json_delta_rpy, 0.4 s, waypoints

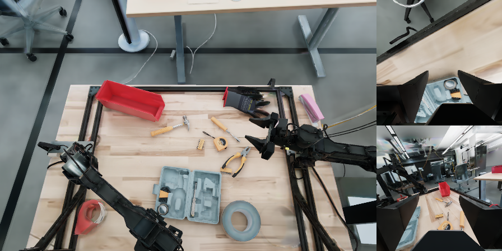R 65 -228 209, 32 95 5, 92 -30 -25, 80. L -269 106 73, -1 -3 -100, 41 91 -4, 65. Camera -309 -19 1014, 43 2 -90, 1 -100 -2

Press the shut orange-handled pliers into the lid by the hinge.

{"right": {"position": {"x": 0.0, "y": -0.1, "z": 0.3}, "rotation": {"roll": 0.1, "pitch": 0.0, "yaw": 0.0}}, "left": {"position": {"x": -26.6, "y": 75.1, "z": 3.0}, "rotation": {"roll": 2.0, "pitch": -0.8, "yaw": -9.2}}}
